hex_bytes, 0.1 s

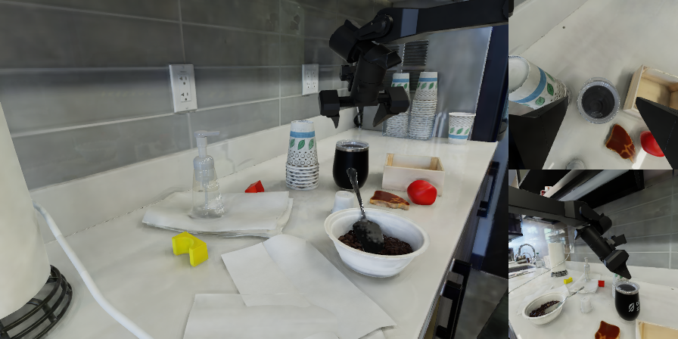R 241 129 722, 5 79 61, 100 -2 -6, 86. Camera 302, -1 31 95, 100 3 0

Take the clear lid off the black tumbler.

7FB80F8227F67FF7FB000
